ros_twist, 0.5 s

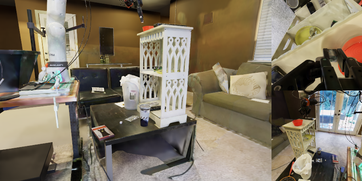R 644 51 825, 20 -15 -97, 50 86 -3, 16. Camera 184 -1166 517, 31 93 -21, 95 -32 0

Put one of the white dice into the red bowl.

twist: {linear: {x: 0.099, y: 0.042, z: -0.014}, angular: {x: -0.02, y: -0.14, z: -0.11}}
gripper: {position: 0.000}
